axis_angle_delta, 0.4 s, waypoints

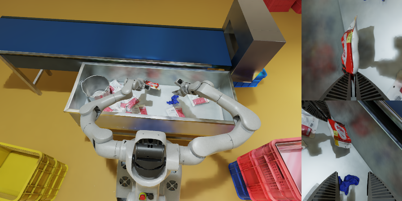R 577 -166 243, 54 28 -79, 76 -56 32, 65. L 666 97 152, 60 -19 -78, -76 19 -63, 8. Camera -193 -10 1285, 53 3 -85, 8 -100 1

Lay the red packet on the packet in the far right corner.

right position: -0.6 3.5 0.5; rotation: 0.22 -0.71 0.67 12.0; gripper: 6.5
left position: -1.1 0.9 4.1; rotation: -0.53 0.50 -0.69 10.1; gripper: 0.0
